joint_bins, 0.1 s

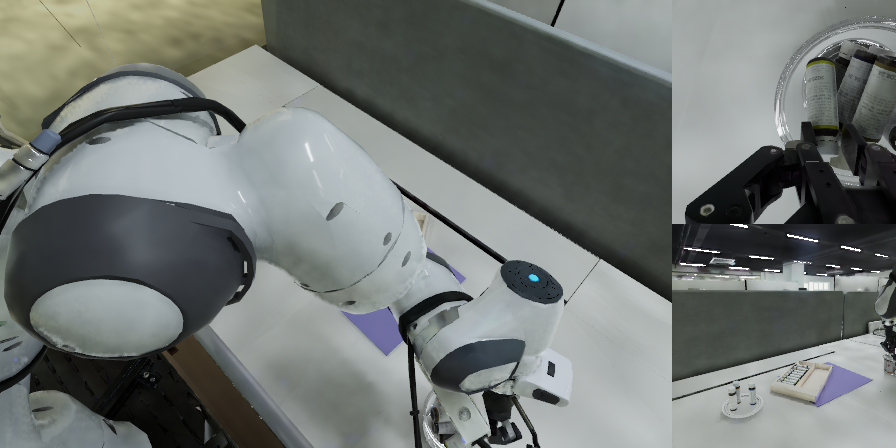R joints -24 33 -12 -117 -10 148 -1, 459 -375 71, -14 -17 -97, 42 88 -22, 21. Camera 171 -336 833, 43 43 -79, 71 -71 0

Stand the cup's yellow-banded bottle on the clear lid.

128 122 128 126 127 125 127 0
